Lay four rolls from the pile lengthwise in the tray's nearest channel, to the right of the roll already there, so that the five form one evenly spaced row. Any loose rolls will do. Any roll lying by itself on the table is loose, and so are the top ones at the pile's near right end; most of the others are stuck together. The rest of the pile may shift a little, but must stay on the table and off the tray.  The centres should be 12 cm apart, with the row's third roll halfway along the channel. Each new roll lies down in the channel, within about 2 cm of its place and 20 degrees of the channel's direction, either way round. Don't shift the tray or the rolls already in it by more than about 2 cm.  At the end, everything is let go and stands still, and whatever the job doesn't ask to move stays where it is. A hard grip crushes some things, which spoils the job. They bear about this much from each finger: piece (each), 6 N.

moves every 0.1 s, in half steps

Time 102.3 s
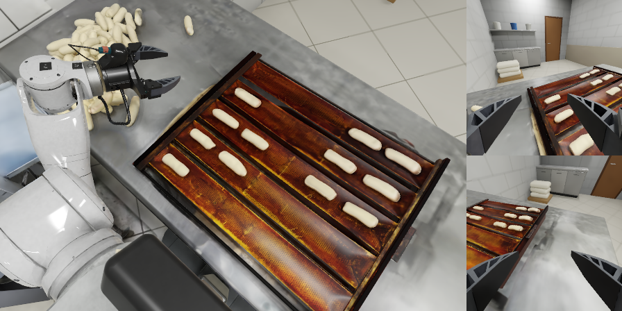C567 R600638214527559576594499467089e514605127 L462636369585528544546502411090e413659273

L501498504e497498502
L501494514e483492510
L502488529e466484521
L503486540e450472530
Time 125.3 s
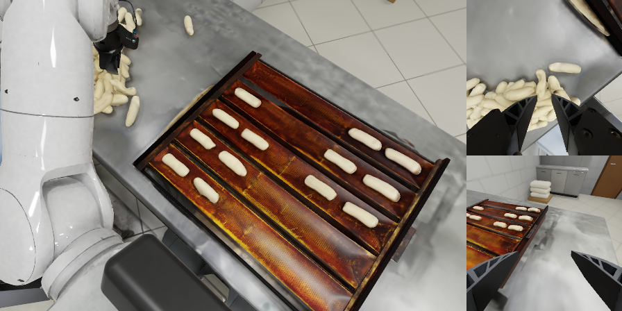C567 R600638214527559576594499467089e514605127 L412665388481598498496498400034e447556327

L498522504488512514500
L497518502491510512500
L495516504493510510500
L497516502493508510500
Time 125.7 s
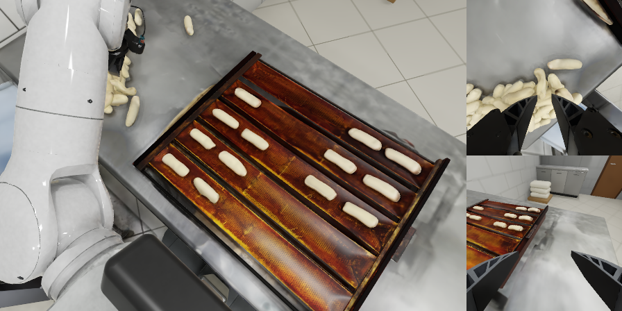C567 R600638214527559576594499467089e514605127 L412668389473596494490491401034e450562330

L498516504493508510500
L498514504493508510500
L497512502494508509500
L498512501493506508500
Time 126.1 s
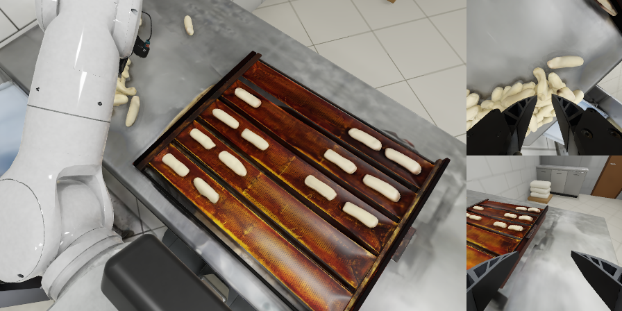C567 R600638214527559576594499467089e514605127 L412671390467594492486486402034e452566331

L498510501495506506500
L497510502495506506500
L497510502495506506500
L497510502495506506500
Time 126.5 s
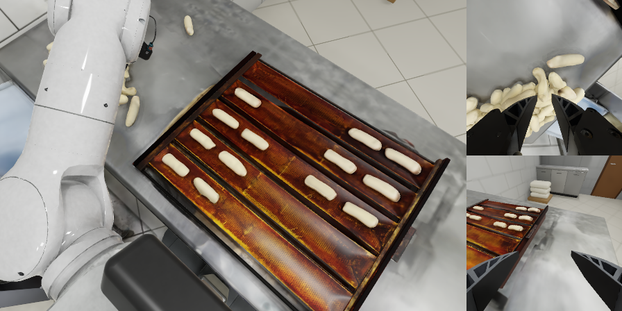C567 R600638214527559576594499467089e514605127 L412672391463593490483483403034e454570332

L498510501495504506500
L498510501495504506500
L498510501496506508500
L496506501496506505500
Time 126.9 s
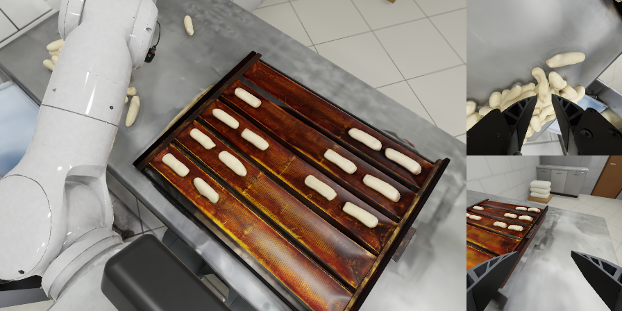C567 R600638214527559576594499467089e514605127 L412674391459591489480479404034e455573333

L498506501496504505500
L497508502495504506500
L498510501495504506500
L497506500e492504503
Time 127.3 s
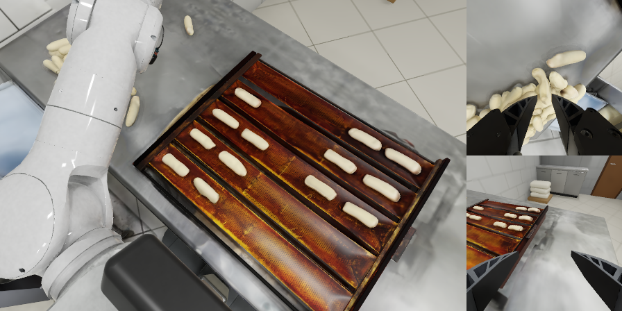C567 R600638214527559576594499467089e514605127 L412675392456589488479476405034e456576333

L497502500e491496502
hold
L496500501
L494500499
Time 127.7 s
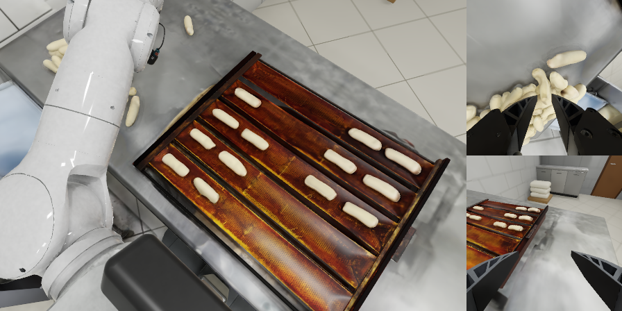C567 R600638214527559576594499467089e514605127 L412675392456589488478476405034e455576334

L494500499
L496500498
hold
hold
